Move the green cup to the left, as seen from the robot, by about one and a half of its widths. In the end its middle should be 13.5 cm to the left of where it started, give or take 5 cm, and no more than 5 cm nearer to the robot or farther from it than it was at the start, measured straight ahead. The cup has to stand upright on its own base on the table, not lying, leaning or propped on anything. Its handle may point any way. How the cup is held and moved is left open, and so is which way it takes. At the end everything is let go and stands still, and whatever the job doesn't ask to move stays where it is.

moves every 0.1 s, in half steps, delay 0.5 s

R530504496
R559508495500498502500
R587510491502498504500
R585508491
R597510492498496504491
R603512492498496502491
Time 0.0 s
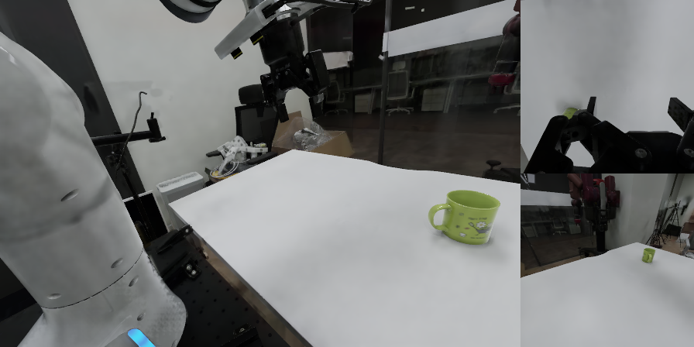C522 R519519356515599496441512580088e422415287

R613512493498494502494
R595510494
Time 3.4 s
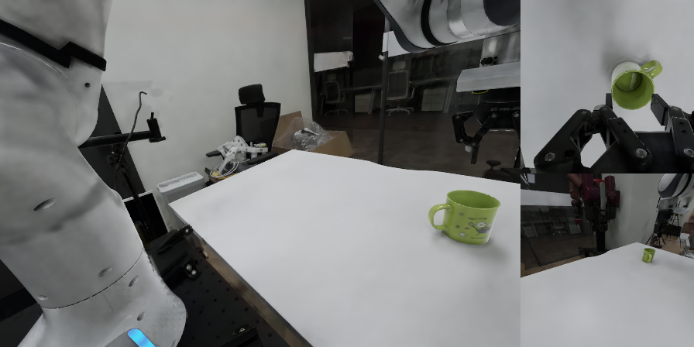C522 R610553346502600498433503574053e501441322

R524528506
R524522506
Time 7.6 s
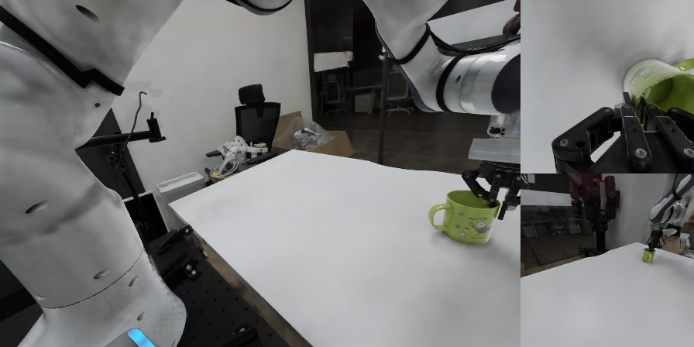C522 R617581346500600500432500573009e513460324

hold
hold
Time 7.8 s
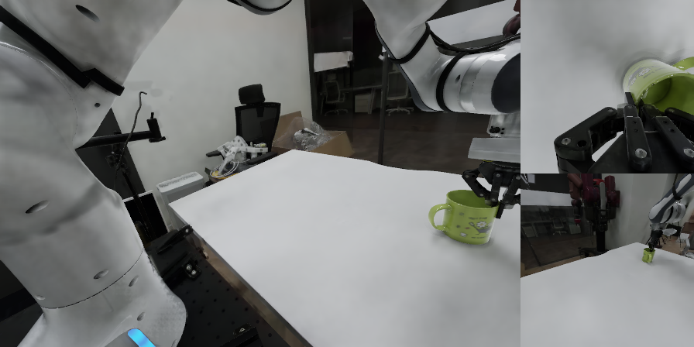C522 R617581346500600500431500573006e513460324

hold
R498458498
R498418498
R496422498
R488438495
R485466493
R483486491498500506494
R485496491496500506494
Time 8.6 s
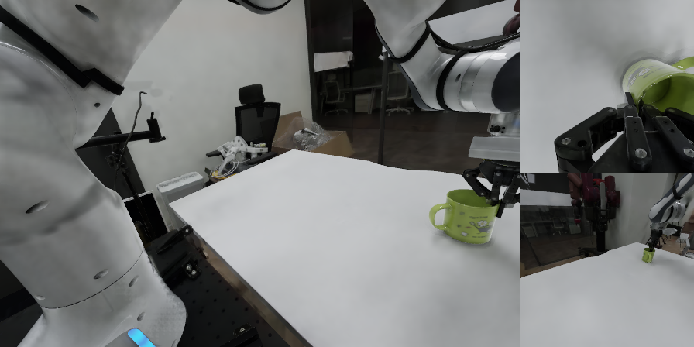C522 R618578347501600501431500573006e513459324

R489496493496500506494
R493492493
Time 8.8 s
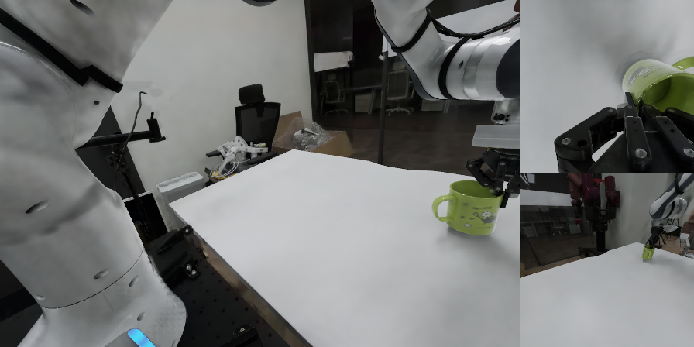C522 R619574347502600501431500573006e512457323

R498490494
R502490496
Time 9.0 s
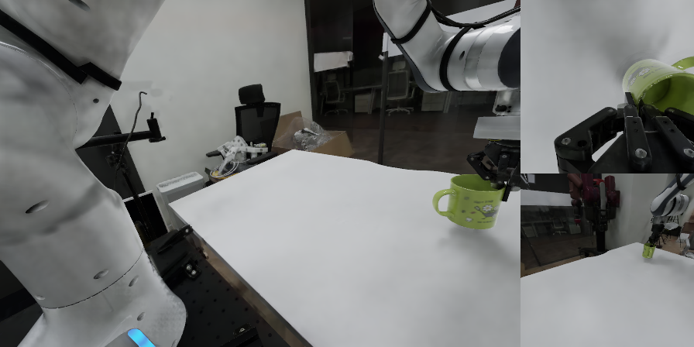C522 R618571347502600501432500573006e511455323

R502494498
hold
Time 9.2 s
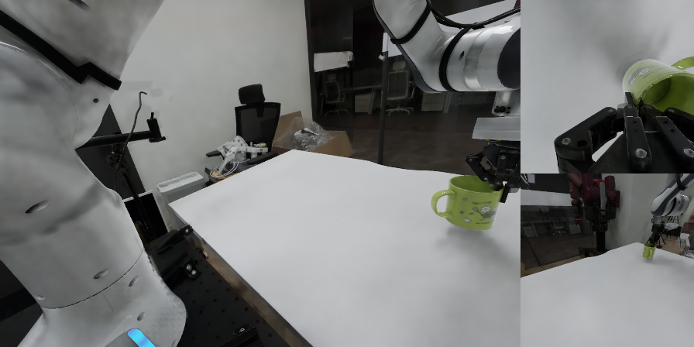C522 R617572347500600501432499573006e511455323

hold
hold
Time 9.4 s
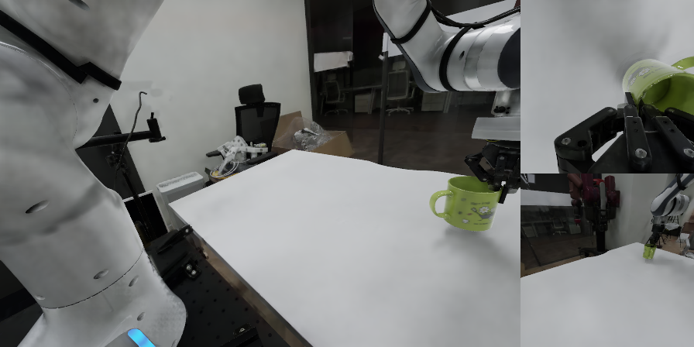C522 R617572347499600501432499573006e511455323

hold
R504502500
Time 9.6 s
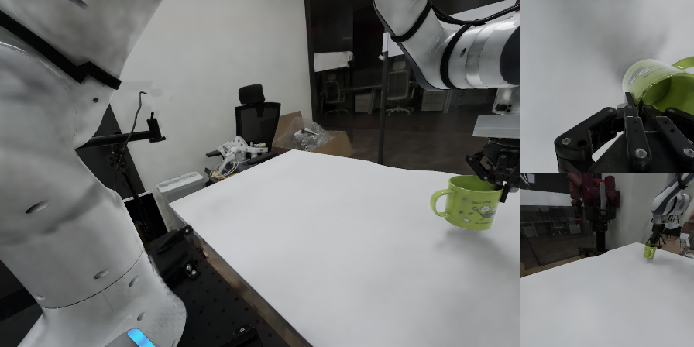C522 R617571346499600500431499573006e511454323

R504502500
R504502500
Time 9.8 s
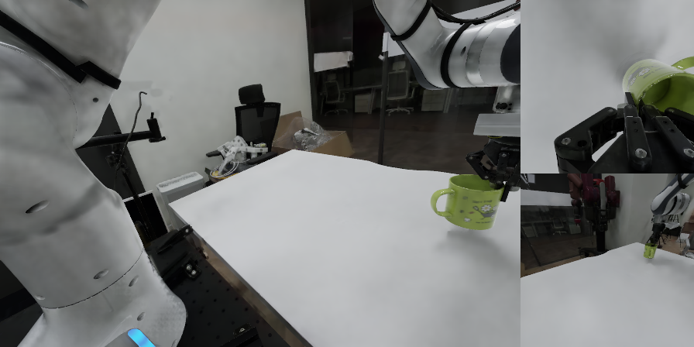C522 R617570346499600500431500572006e511454323

R504502500
R504502500
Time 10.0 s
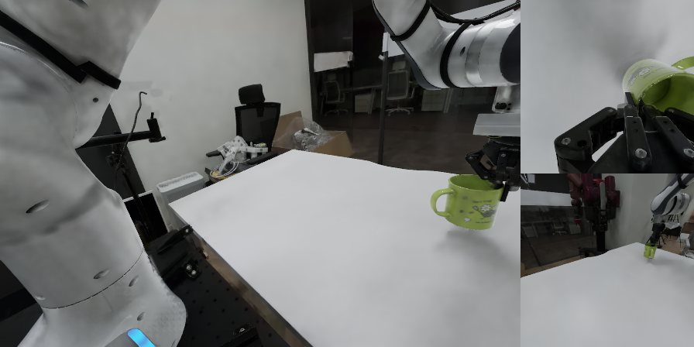C522 R616570346499600500431500572006e511454323

R504502500
R482500523
